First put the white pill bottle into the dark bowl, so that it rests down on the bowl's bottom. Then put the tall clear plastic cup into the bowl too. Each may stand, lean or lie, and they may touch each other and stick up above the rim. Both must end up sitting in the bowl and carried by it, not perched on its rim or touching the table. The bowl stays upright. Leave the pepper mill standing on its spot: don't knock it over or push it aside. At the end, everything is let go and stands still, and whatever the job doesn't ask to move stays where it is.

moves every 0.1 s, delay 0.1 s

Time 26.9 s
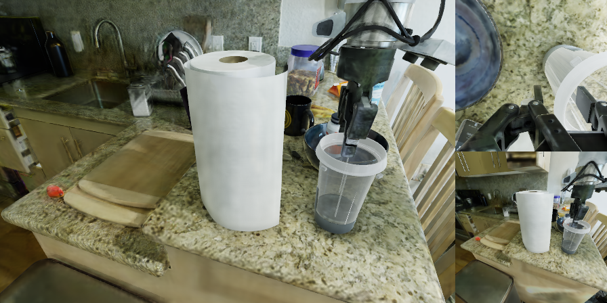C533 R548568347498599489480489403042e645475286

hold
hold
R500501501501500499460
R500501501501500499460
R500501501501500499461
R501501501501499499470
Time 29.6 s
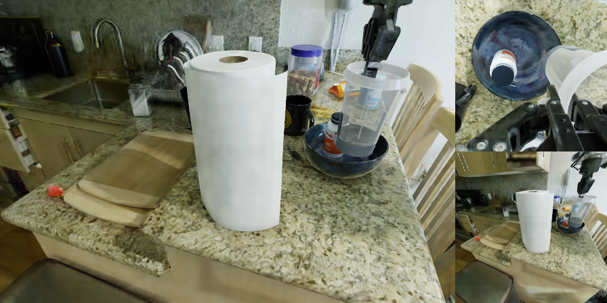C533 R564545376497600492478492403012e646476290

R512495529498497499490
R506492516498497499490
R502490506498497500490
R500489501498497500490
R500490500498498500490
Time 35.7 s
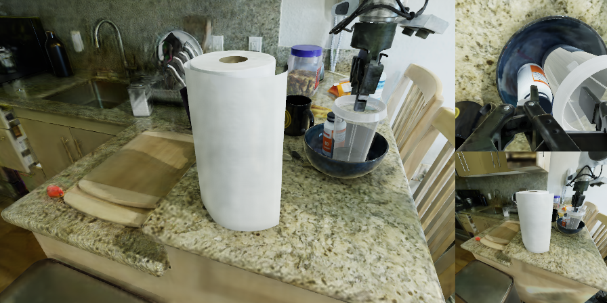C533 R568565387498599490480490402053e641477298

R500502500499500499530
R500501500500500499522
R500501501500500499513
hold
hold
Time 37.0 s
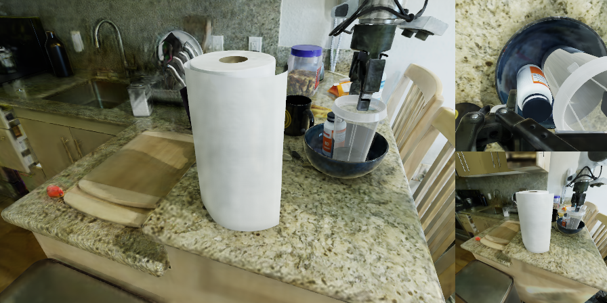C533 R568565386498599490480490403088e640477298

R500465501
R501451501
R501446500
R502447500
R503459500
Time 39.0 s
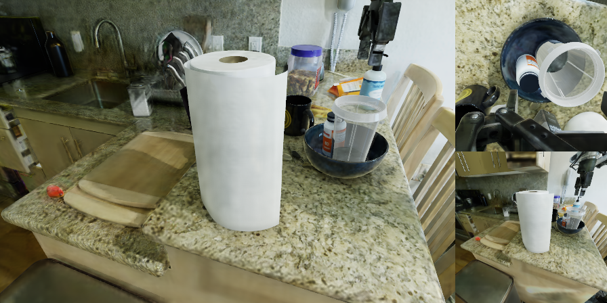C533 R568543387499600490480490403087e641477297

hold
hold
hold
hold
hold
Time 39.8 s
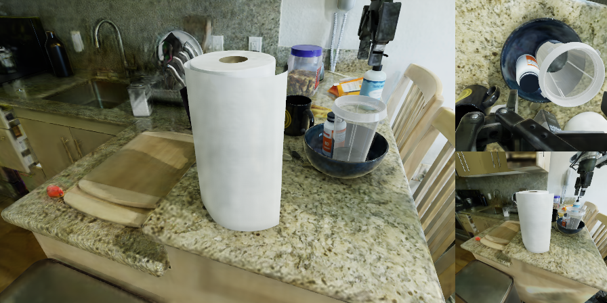C533 R568543387499600490480490403087e641477297

done
